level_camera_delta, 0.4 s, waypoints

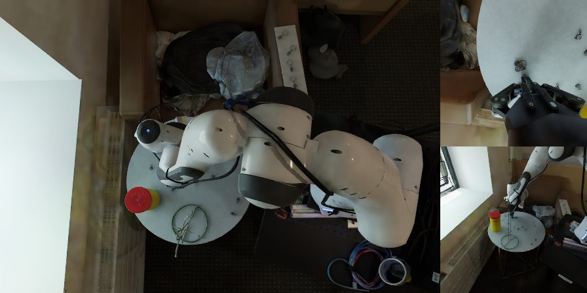R -197 1079 158, 0 100 0, 20 0 -98, 12. Camera 1011, 0 99 15, 100 0 0

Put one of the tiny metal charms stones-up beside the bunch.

R497499499499500500488
